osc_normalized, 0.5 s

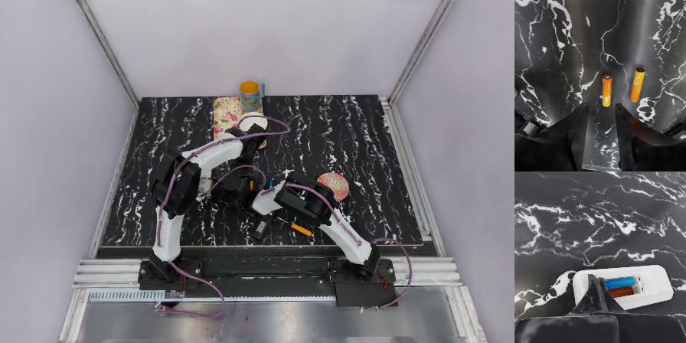R 286 233 40, 33 92 -21, 88 -22 41, 0. L 320 87 58, 23 11 -97, 4 -99 -10, 28. Camera -176 14 958, 50 1 -86, 0 -100 -1

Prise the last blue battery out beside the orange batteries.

[0.000, 0.000, 0.000, -0.002, -0.002, 0.000, 1.00, 0.035, 0.353, 0.003, 0.056, 0.072, 0.007, 0.45]
